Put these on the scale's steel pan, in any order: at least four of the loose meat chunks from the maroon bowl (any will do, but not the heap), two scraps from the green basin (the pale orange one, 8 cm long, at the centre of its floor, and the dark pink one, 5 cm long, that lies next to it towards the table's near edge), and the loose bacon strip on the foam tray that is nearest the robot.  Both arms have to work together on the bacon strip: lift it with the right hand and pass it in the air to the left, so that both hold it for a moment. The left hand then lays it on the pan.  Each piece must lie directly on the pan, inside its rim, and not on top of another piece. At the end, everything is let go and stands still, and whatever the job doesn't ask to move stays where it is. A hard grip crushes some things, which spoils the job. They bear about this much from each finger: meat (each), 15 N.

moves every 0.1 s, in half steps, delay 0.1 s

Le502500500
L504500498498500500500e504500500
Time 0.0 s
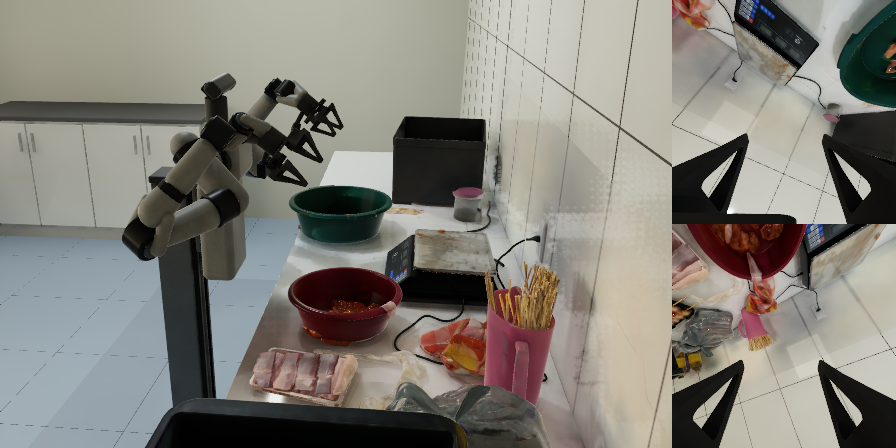C520 R488605629579561493537461584089e394635603 L502609754576564487478544587089e414635800

L508498495494502502500e508498503
L513496493490504503500e514496505
L519492489486504505500e520496506
L521490486482504505500e523494508
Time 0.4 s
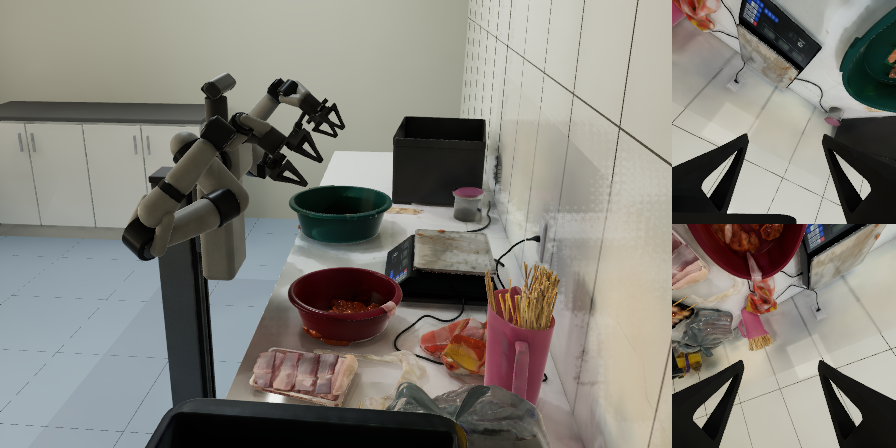C520 R488605629579561493537461584089e394635603 L503609753574565483478548585089e416635800

L523488482480506504500e525492508
L528488480477508508500e529490508
L532488480475506510500e533488511
L534486477473506510500e535486509
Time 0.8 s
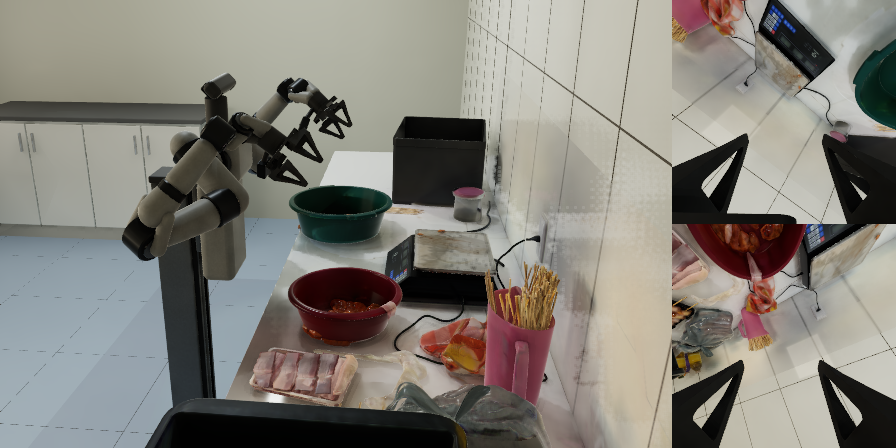C520 R488605629579561493537461584089e394635603 L508608751570566472478557579089e420634802

L536486477473506512500e535486509
L540486477473504514500e539482509
L542486475471504514500e539478509
L546488474471502516500e540476507
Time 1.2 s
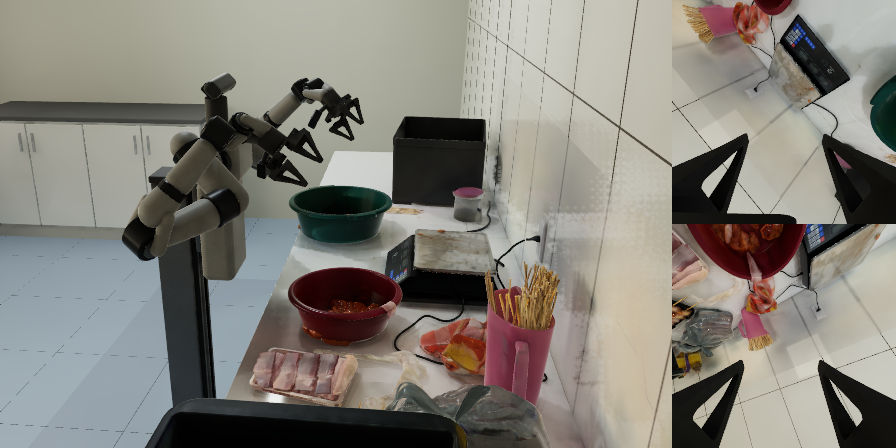C520 R488605629579561493537461584089e394635603 L517607746561565455473571565089e429630804

L548492476472500520500e542472507
L550492476474498520500e542470507
L552494480474496520500e540468505
L552500482474494522500e538464505
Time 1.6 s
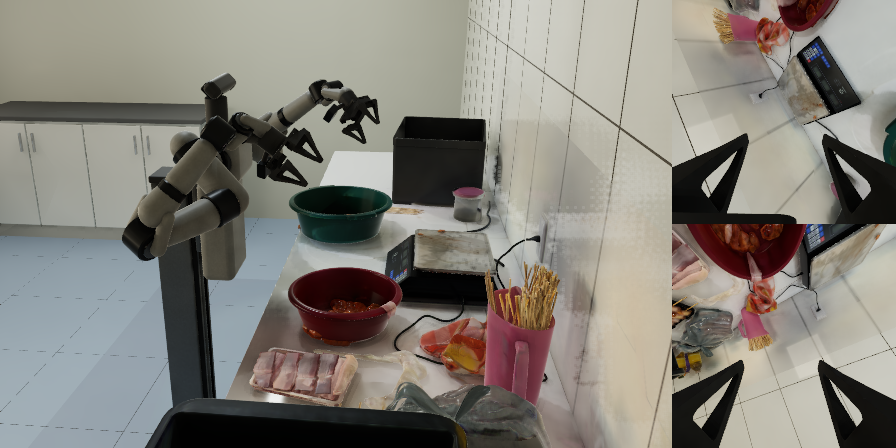C520 R488605629579561493537461584089e394635603 L527608741551564442460577550089e437625805

L553506484476490524500e536462503
L553514486480488527500e536458503
L553518490482486529500e532456501
L552522498486482529500e528454500
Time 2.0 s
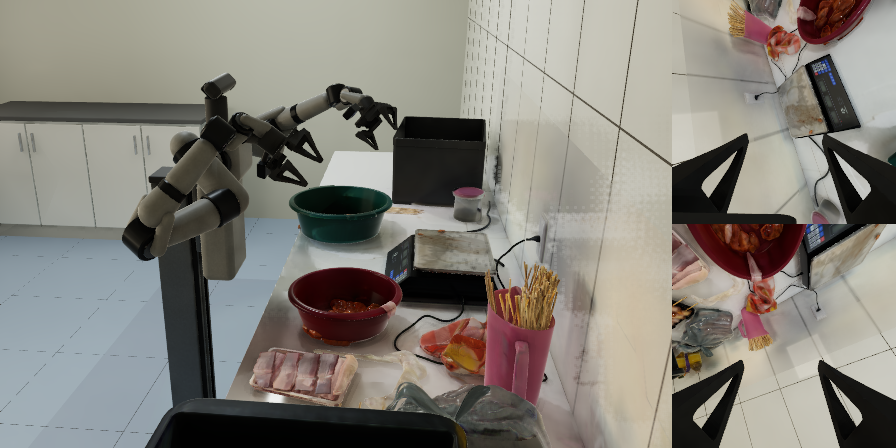C520 R488605629579561493537461584089e394635603 L537611738543563436444575535089e443619806

L550528506488478527500e524454498
L545534512490476525500e518452497
L540544521492474527500e514452497
L534552531496472530500e512452497
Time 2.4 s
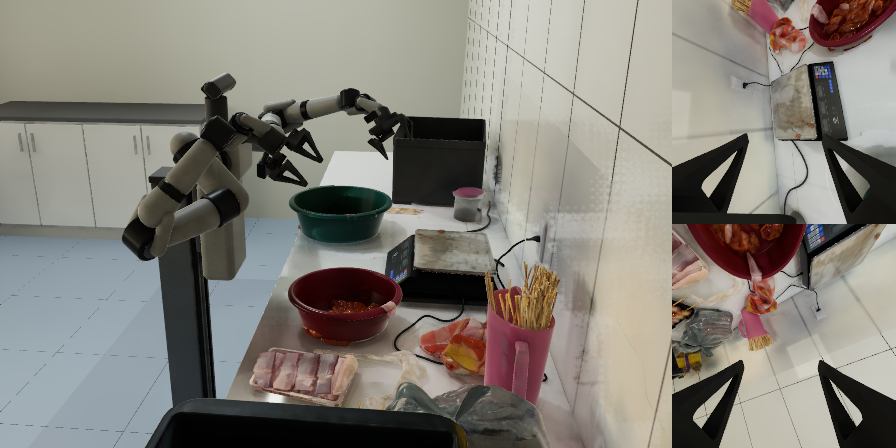C520 R488605629579561493537461584089e394635603 L548621740538567436422560516089e448609806

L529552538498468528500e508452495
L520552546500466526500e502450494
L512554557504466526500e498450494
L503560568506464527500e494454494
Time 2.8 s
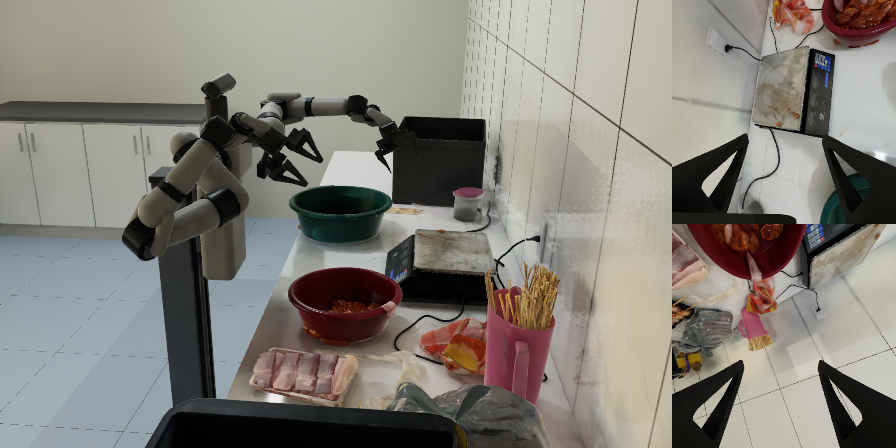C520 R488605629579561493537461584089e394635603 L552634746536573442410543498089e450601805

L496556574508464523500e490456493
L486554581510464523500e487454493
L473554586510462523500e483456493
L469542590513462519500e481458492
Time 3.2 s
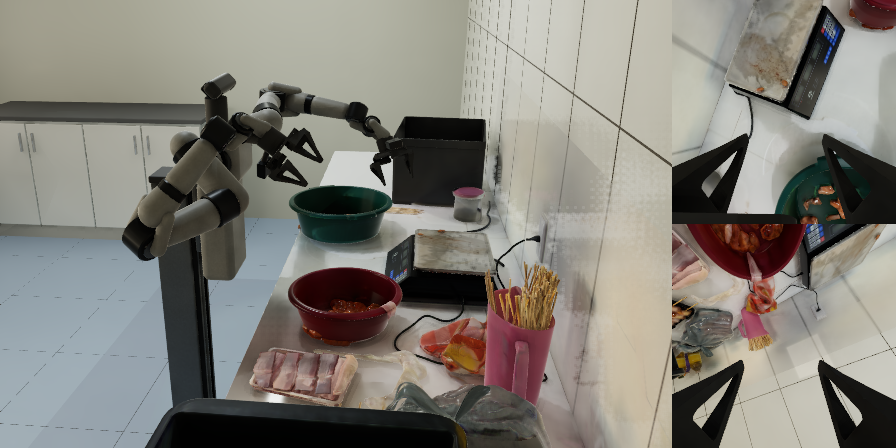C520 R488605629579561493537461584089e394635603 L548652763531584456406520472089e448592803

L459538591515464517500e479460492
L447544592515464519500e477464492
L437546591512466521500e477470492
L433540589513466519500e475474492
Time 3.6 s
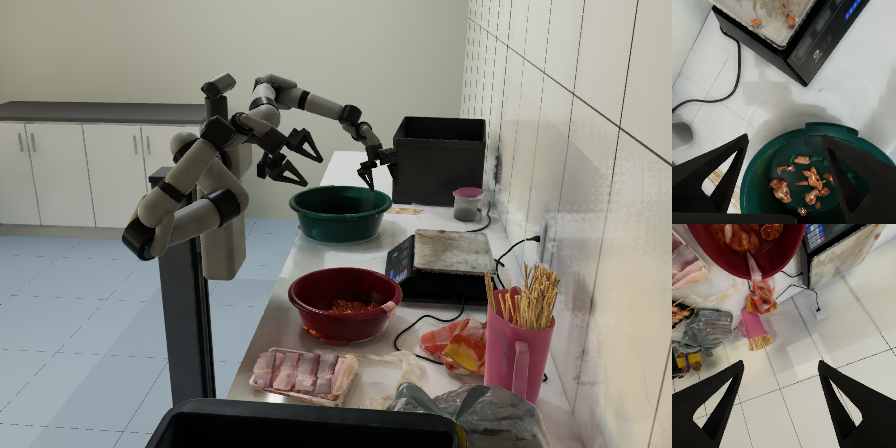C520 R488605629579561493537461584089e394635603 L538662781527592472414510450089e443584802

L431530583515468517500e473476492
L432522573513472515500e475478492
L434516569513474513500e475480492
L433516565511474513500e474482494
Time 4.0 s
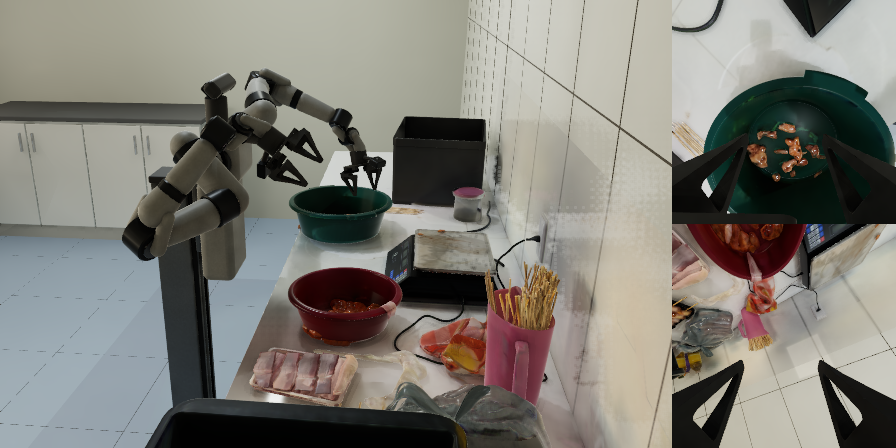C520 R488605629579561493537461584089e394635603 L523671798518597485426503433089e438580801

L434514555509478513500e476484494
L440510545509480511500e478486494
L447508540509482509500e482490495
L455508533507486509500e484492497
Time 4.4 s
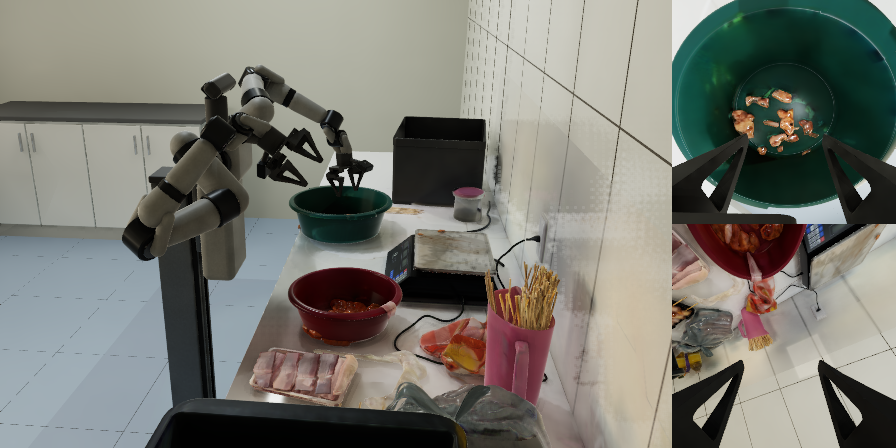C520 R488605629579561493537461584089e394635603 L509675808510599494437501422089e434577799

L466504525506490506500e488494497
L475500518504492502500e490494497
L485500513e492496497
L495498508e496498500
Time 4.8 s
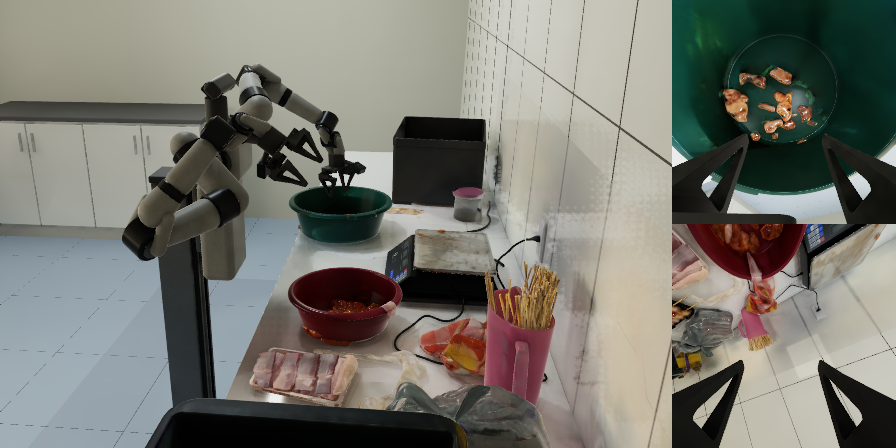C520 R488605629579561493537461584089e394635603 L502676812506600497442501419089e432576799

hold
hold
hold
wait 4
L500522500504500504460
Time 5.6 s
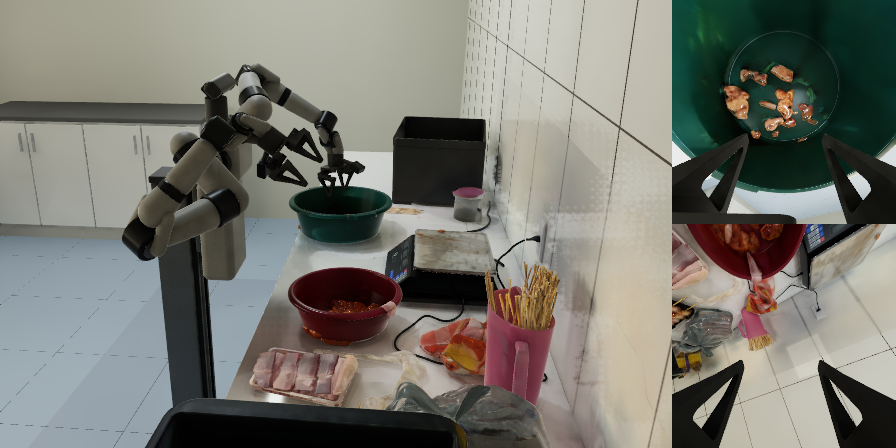C520 R488605629579561493537461584089e394635603 L502676813506600498443501418089e432576799

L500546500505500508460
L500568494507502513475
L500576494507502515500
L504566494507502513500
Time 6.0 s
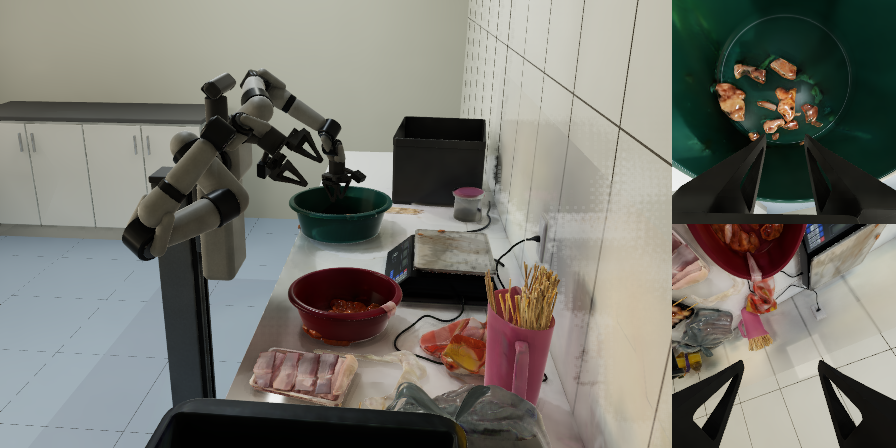C520 R488605629579561493537461584089e394635603 L501685814500600502443502418047e436581800

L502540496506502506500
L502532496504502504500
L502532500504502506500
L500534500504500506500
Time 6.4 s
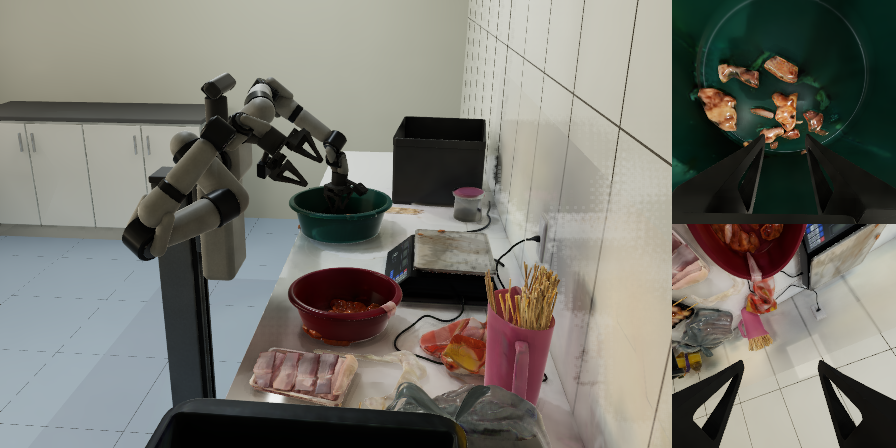C520 R488605629579561493537461584089e394635603 L502693814495600506442502418048e442587802

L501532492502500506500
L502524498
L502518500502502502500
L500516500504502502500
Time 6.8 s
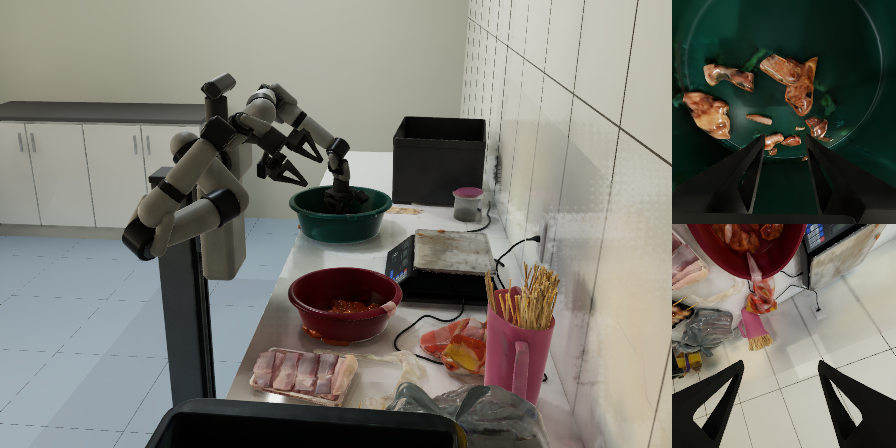C520 R488605629579561493537461584089e394635603 L502698813492599507442501418048e445591802

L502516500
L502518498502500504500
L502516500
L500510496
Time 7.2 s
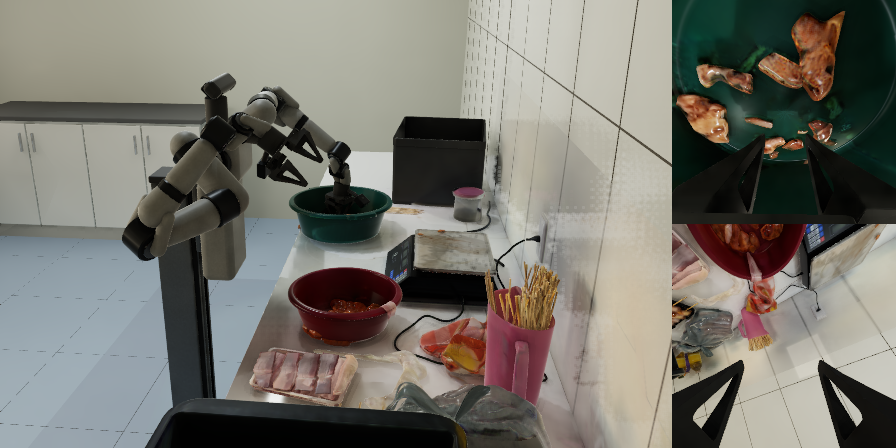C520 R488605629579561493537461584089e394635603 L502701814491599510442502419048e446594802

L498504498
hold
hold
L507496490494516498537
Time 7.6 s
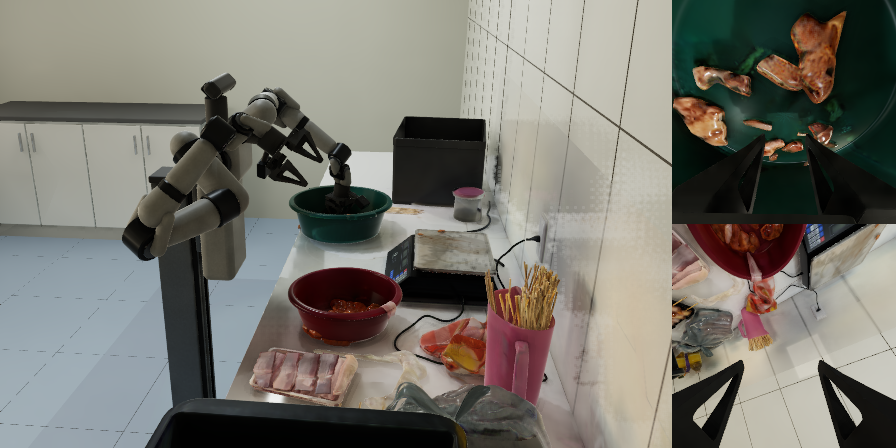C520 R488605629579561493537461584089e394635603 L502702813490599509442502419048e447595802

L511488483488532495537
L512486477484536495524
L504488480486536497505
L508490481486536497500
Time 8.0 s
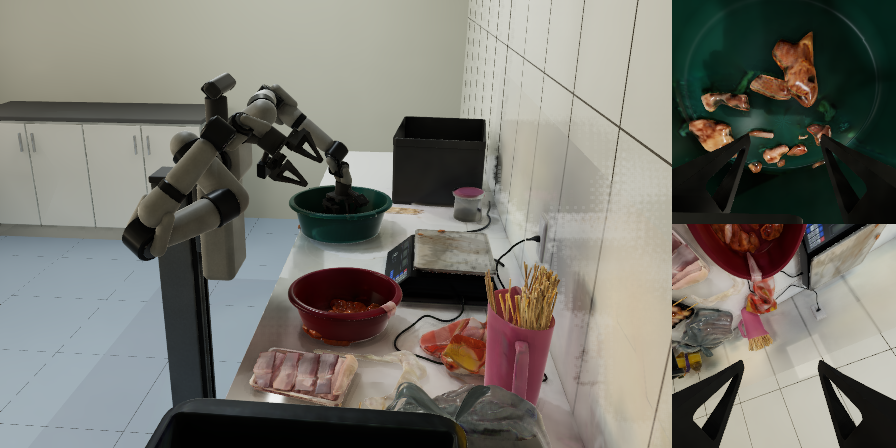C520 R488605629579561493537461584089e394635603 L505700810495600504426499432085e445592802

L508492479484536497500
L508496481486536497500
L506498480486538497500
L503504482486536497500
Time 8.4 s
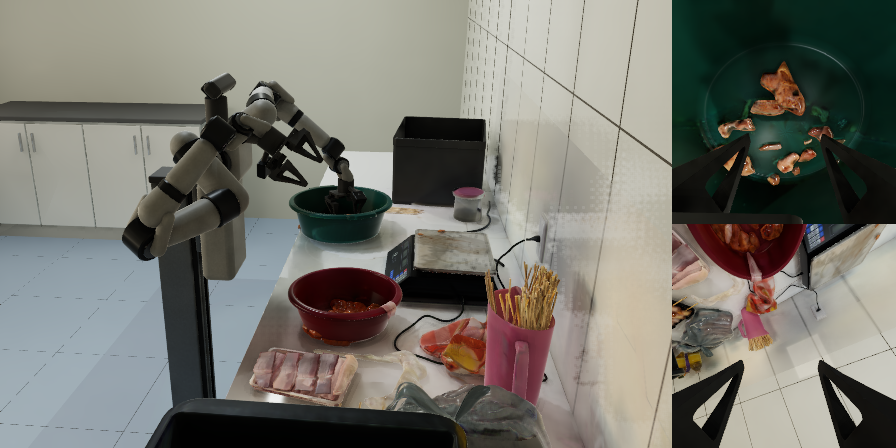C520 R488605629579561493537461584089e394635603 L508698806500600494411497455085e443589802

L505504484486536497500
L507504485486536497500
L509506483486536497500
L505512482488534497500
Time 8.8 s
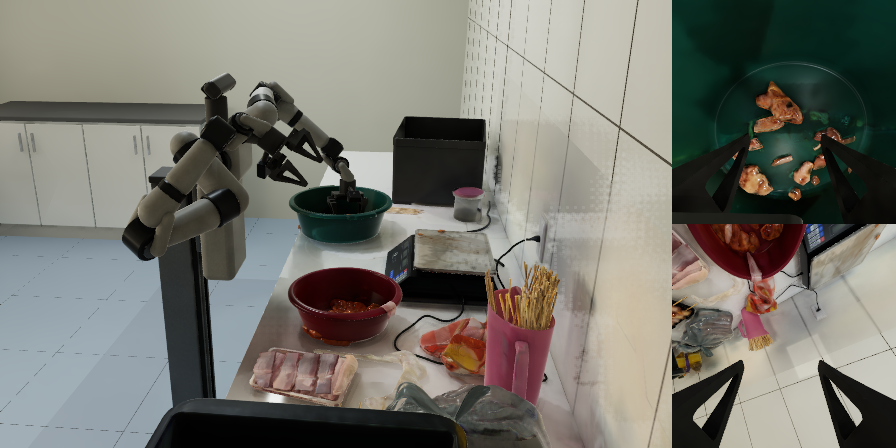C520 R488605629579561493537461584089e394635603 L510698803501599485402498480085e443590802

L506514480488530497500
L503512482490524499500
L503510486492520499500
L503510486492520499500
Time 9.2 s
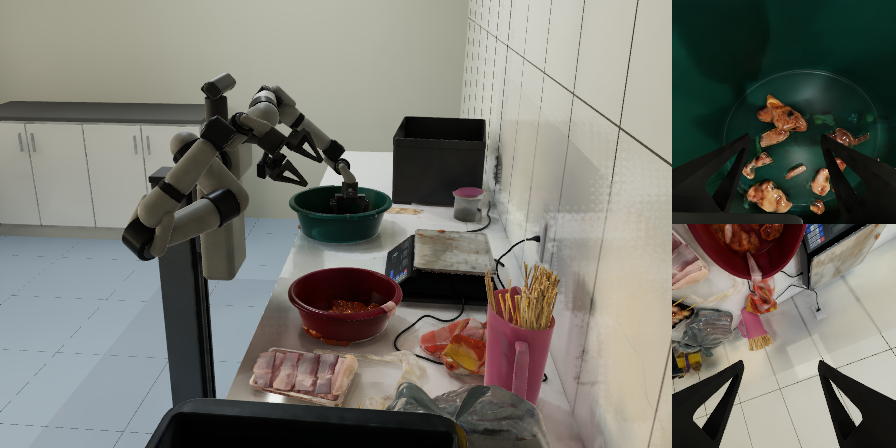C520 R488605629579561493537461584089e394635603 L512700800501597478400500499085e445593803

L501514488492522499500
L501514488494520500500
L499510492496510502500
L496504494
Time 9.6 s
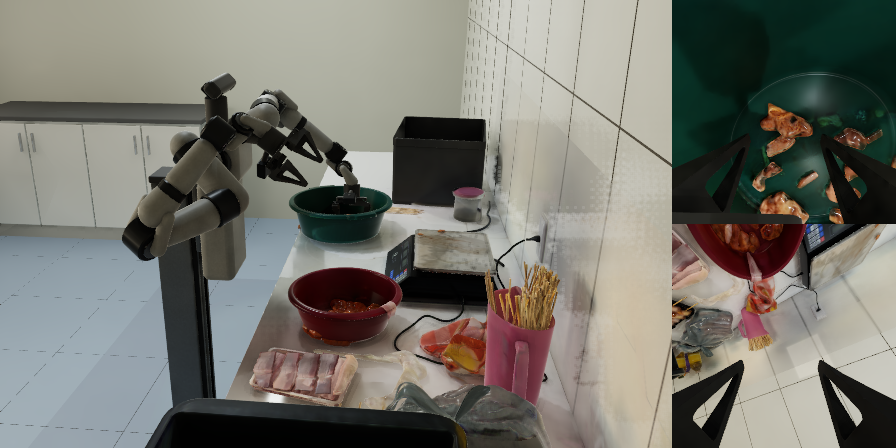C520 R488605629579561493537461584089e394635603 L513701798499596473401502512085e447596803

L496500498
hold
hold
L498500496
hold
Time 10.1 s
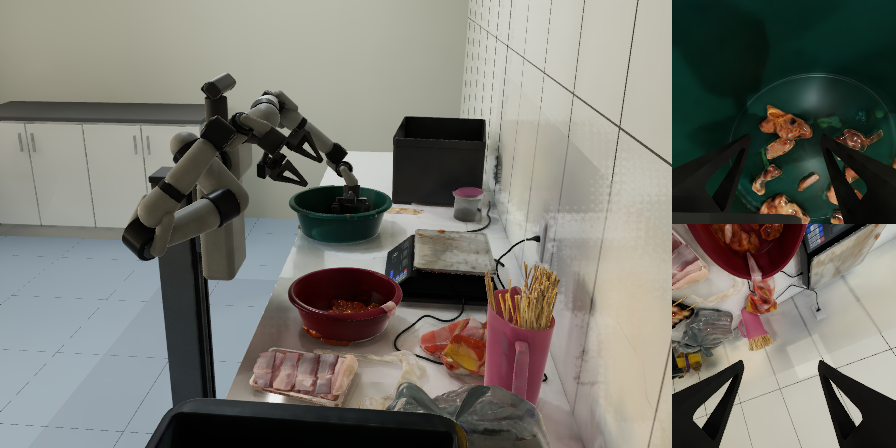C520 R488605629579561493537461584089e394635603 L513702798498596473401502512085e447597803

hold
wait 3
L500506500500504500500
L500512498500506500500
L498512500
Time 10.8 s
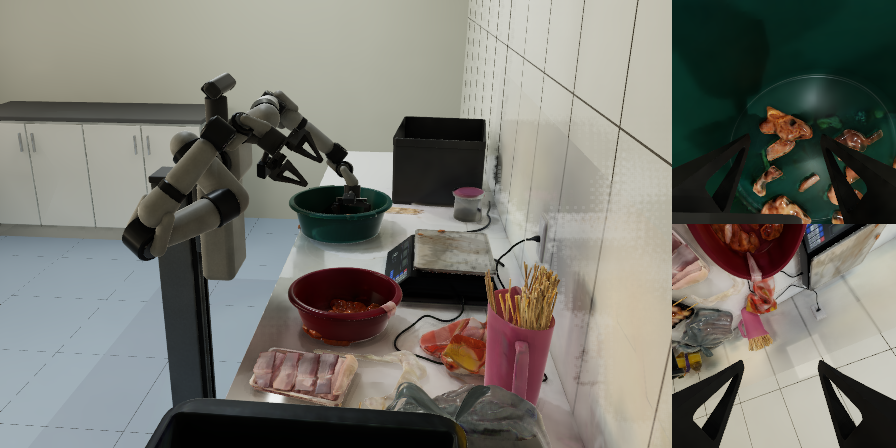C520 R488605629579561493537461584089e394635603 L513702798498596473401502514085e447598803

L498514500500504500500
L500514500502506500500
L502512498
L500512498500504500500
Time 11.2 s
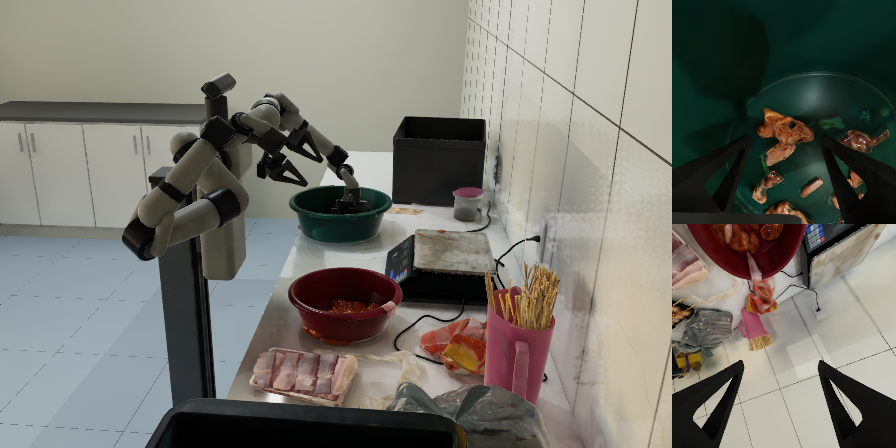C520 R488605629579561493537461584089e394635603 L512704797497596473401501517085e448599803

L500514502
L500512502
L500514498
L502514502
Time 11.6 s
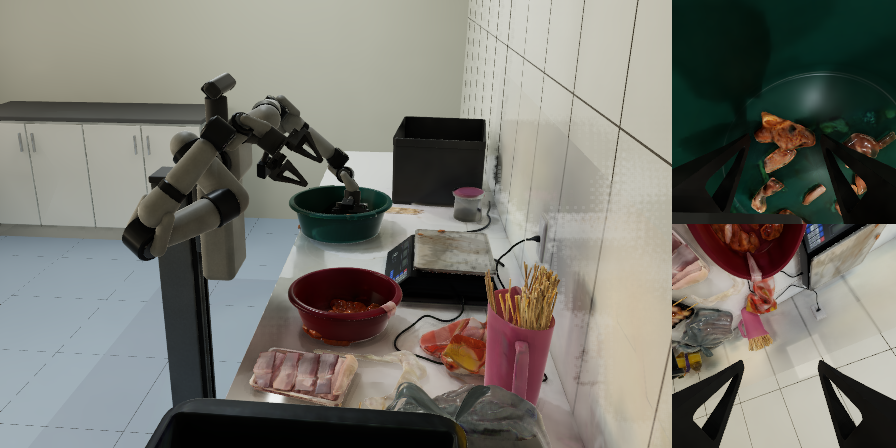C520 R488605629579561493537461584089e394635603 L512706797496596473402501519085e449601803

L502512502
L504510500
L504510500
L504510502
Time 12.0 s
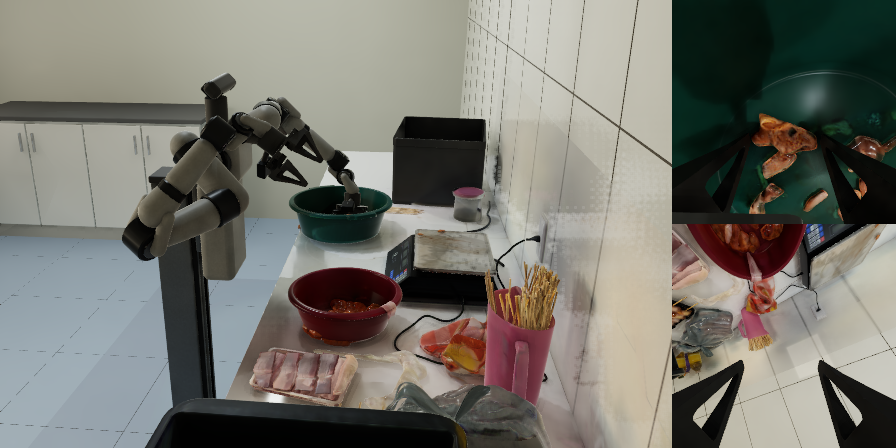C520 R488605629579561493537461584089e394635603 L512708797495596473402500519085e449603803

L502512502
L504512500
L500500500
L500500500
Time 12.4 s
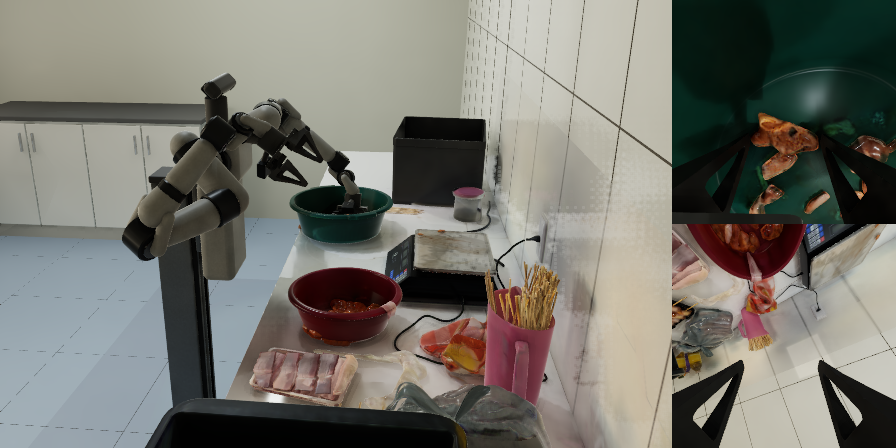C520 R488605629579561493537461584089e394635603 L513709798496596473402501519085e450604803

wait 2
L500502502500500500495
L500500502500500500495
L500500500500500500494
L502500500500500500494
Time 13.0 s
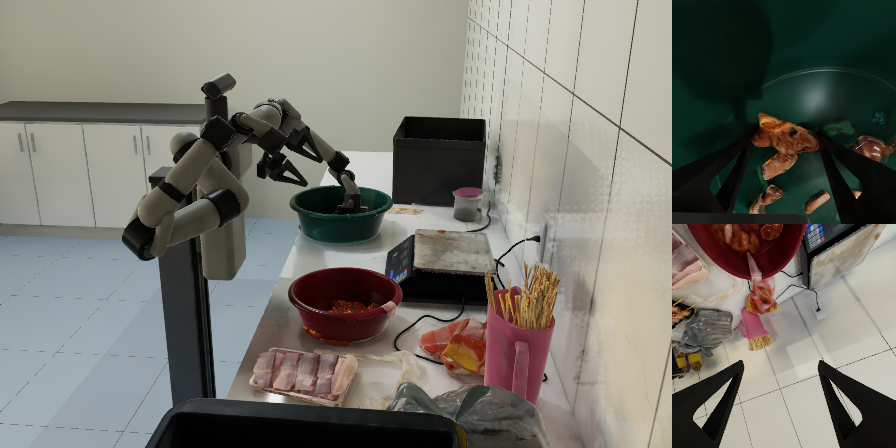C520 R488605629579561493537461584089e394635603 L513709797496596473402501519080e450604803

L502500500500500500494
L500500500500500500495
hold
hold
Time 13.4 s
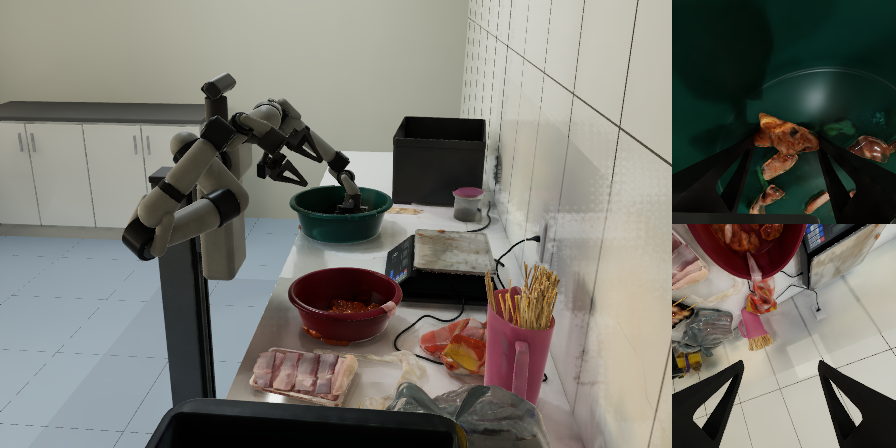C520 R488605629579561493537461584089e394635603 L513709797496596473402501519073e450603803

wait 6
L500476500
L500452500500498500500
L502420500500482500500
L508396505502466498500
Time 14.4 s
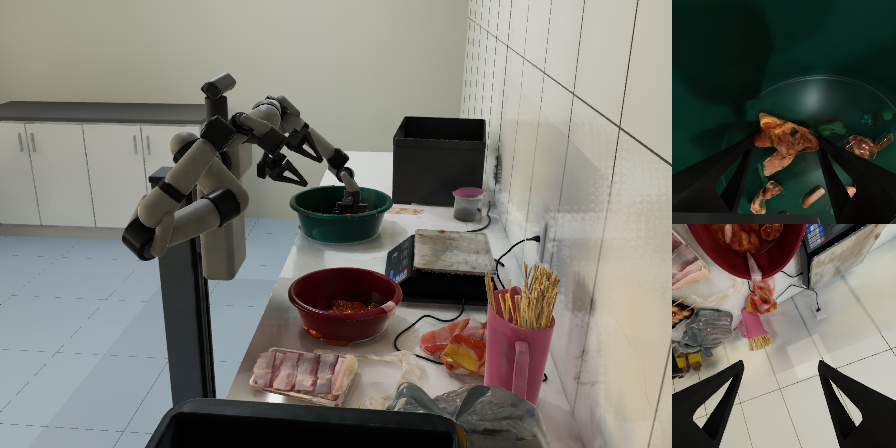C520 R488605629579561493537461584089e394635603 L512704796496596472401501517073e448599803

L510396499502462498500
L515406491502462500500
L513436483502470500500
L512458479500478500500
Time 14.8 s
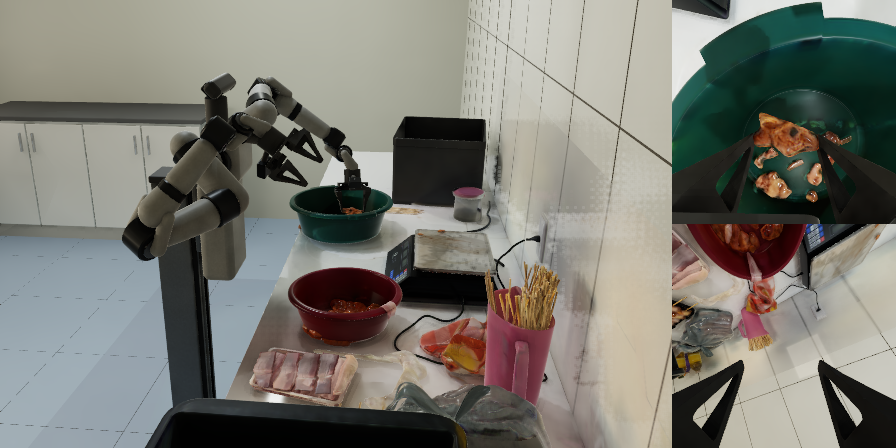C520 R488605629579561493537461584089e394635603 L515685795504596473400502491073e441586802

L505482486500488500500
L500494494
hold
hold
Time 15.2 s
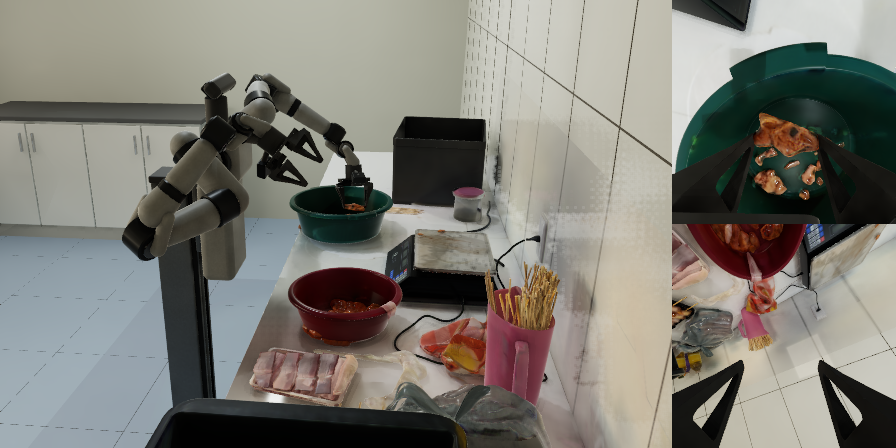C520 R488605629579561493537461584089e394635603 L516682792505596473401501484073e440584801

hold
hold
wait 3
L513488483500488500500
L525478466500478500500
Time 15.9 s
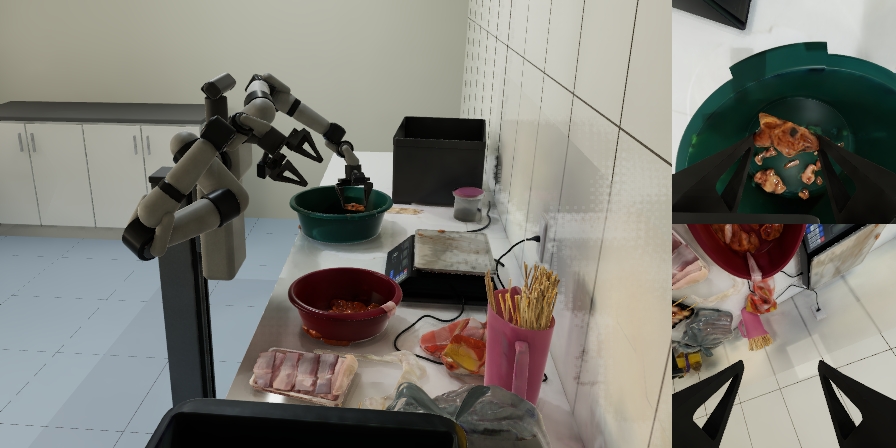C520 R488605629579561493537461584089e394635603 L516682792506596474402501482073e439584801

L538472447498474498500
L543474439498472498500
L536480449498480498500
L540482449498482498500
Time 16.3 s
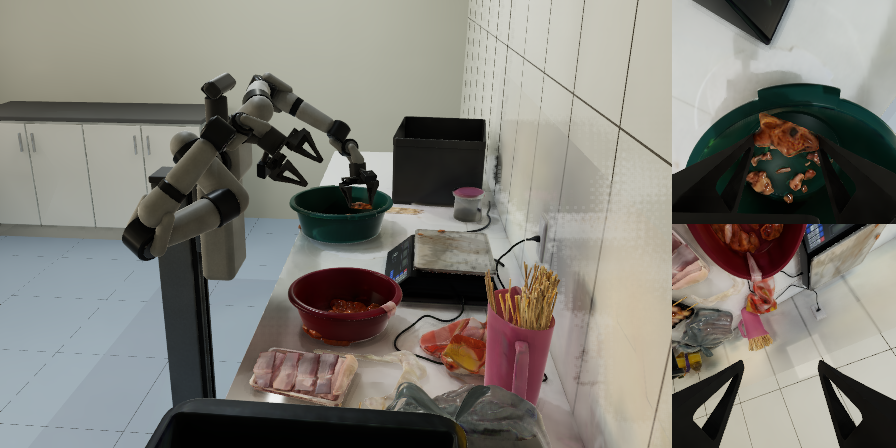C520 R488605629579561493537461584089e394635603 L522678783510596475407500463073e441584801

L542486445500476500500
L545484437498480498500
L545486431496482496500
L545490435498480498500
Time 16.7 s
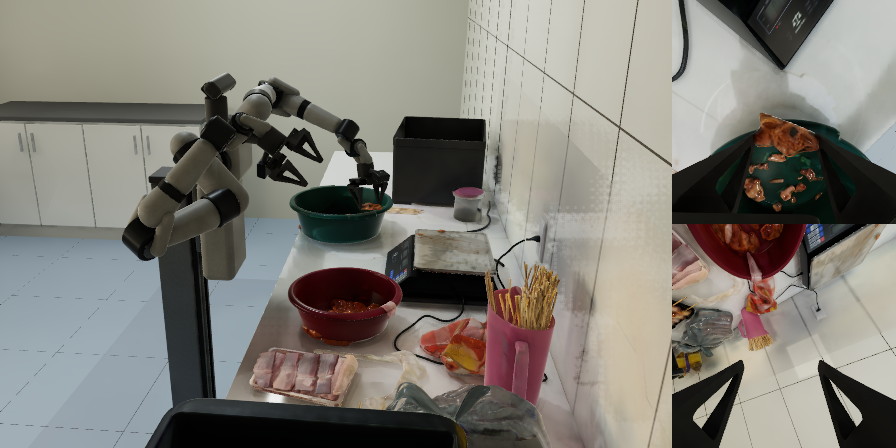C520 R488605629579561493537461584089e394635603 L529675774514596478415500448073e447589801

L548492430498480498500
L550494430498478498500
L547496433498476498500
L543496437498478498500
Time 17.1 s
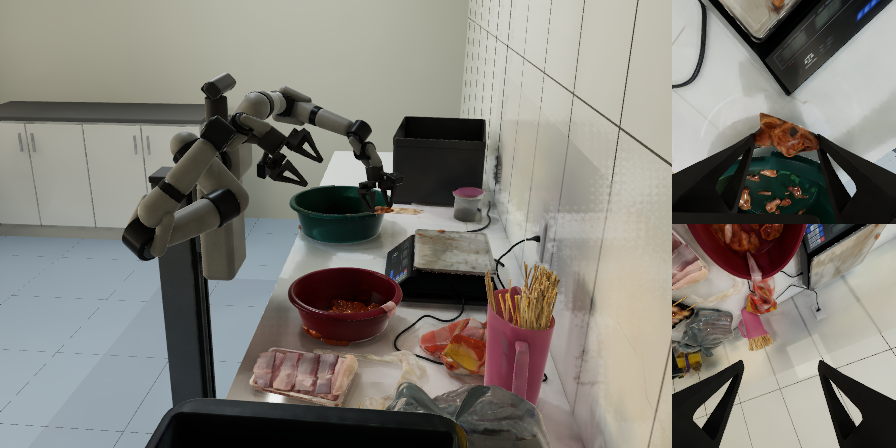C520 R488605629579561493537461584089e394635603 L536675763518596480423501436073e456595799

L543498435498478500500
L545500435498476500500
L541500435496480500500
L535506435496478500500
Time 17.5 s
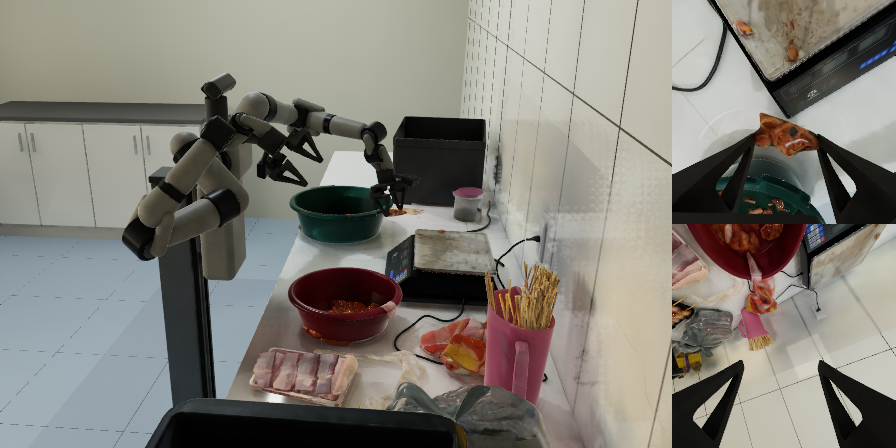C520 R488605629579561493537461584089e394635603 L547673750523596485438503422073e468605792

L537508437498474502500
L535508437496478502500e546512447
L535506433496482500500e543464441
L547492437498482496500
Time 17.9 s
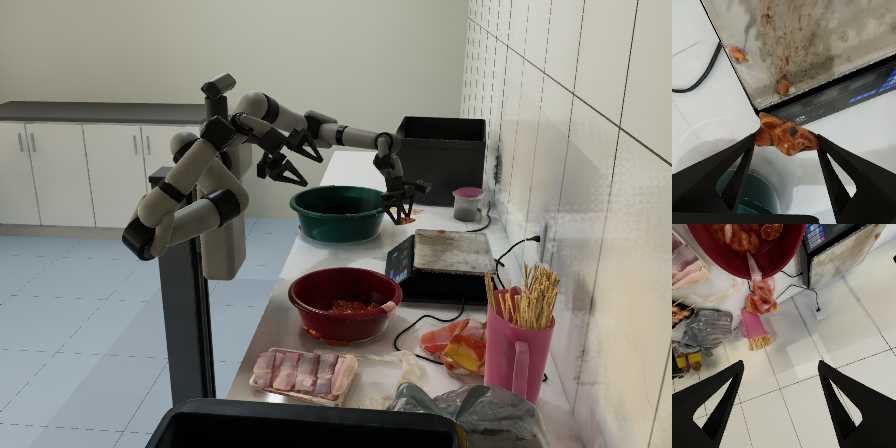C520 R488605629579561493537461584089e394635603 L552675740523597487450500413073e477612784

L561476435498480494500
L558480426498478494500e539418387
L552486426498478494500
L548486430498482494500
